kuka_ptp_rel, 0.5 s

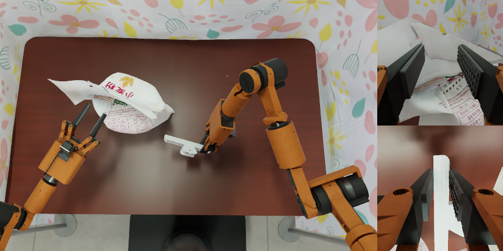R joints 134 -98 -111 -64 30 115 125, 354 -42 94, -26 24 -93, -96 3 28, 18. L joints -55 -82 95 -111 -137 33 141, 411 250 225, 84 -51 15, -50 -86 -12, 39. Camera 180 2 1048, 24 1 -97, 2 -100 0

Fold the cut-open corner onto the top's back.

R: PTP_REL {A1 -0.43, A2 0.72, A3 -0.14, A4 -0.25, A5 2.71, A6 -0.36, A7 4.71}
R: GRIP(12.1)
L: PTP_REL {A1 0.00, A2 0.13, A3 0.10, A4 0.03, A5 -0.29, A6 -0.07, A7 0.25}
L: GRIP(40.0)
